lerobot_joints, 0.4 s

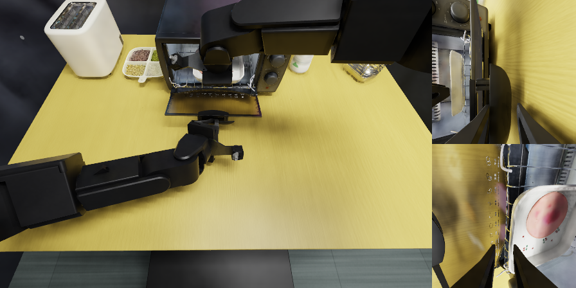R joints -82 12 100 -81 -56 12 72, 620 19 114, 40 -2 -92, 92 1 40, 21. L joints 34 -31 -80 105 -28 0 -51, 525 26 36, 86 -36 -37, -39 1 -92, 31. Torso joints 100. Base. Camera 217 25 470, 50 -1 -87, 0 -100 1
{"right_j1.pos": -81.9, "right_j2.pos": 11.5, "right_j3.pos": 99.9, "right_j4.pos": -81.2, "right_j5.pos": -56.1, "right_j6.pos": 12.4, "right_j7.pos": 71.6, "right_grip.pos": 21, "left_j1.pos": 34.4, "left_j2.pos": -31.3, "left_j3.pos": -79.8, "left_j4.pos": 105.4, "left_j5.pos": -28.5, "left_j6.pos": -0.5, "left_j7.pos": -50.6, "left_grip.pos": 31, "t1.pos": 100.0, "forward.pos": 0.0, "left.pos": 0.0, "turn_left.pos": 0.0}

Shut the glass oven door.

{"right_j1.pos": -85.5, "right_j2.pos": 19.9, "right_j3.pos": 100.3, "right_j4.pos": -93.2, "right_j5.pos": -54.5, "right_j6.pos": 11.8, "right_j7.pos": 72.1, "right_grip.pos": 22, "left_j1.pos": 34.4, "left_j2.pos": -31.3, "left_j3.pos": -79.8, "left_j4.pos": 105.4, "left_j5.pos": -28.5, "left_j6.pos": -0.5, "left_j7.pos": -50.6, "left_grip.pos": 30, "t1.pos": 100.0, "forward.pos": 0.0, "left.pos": 0.0, "turn_left.pos": 0.1}
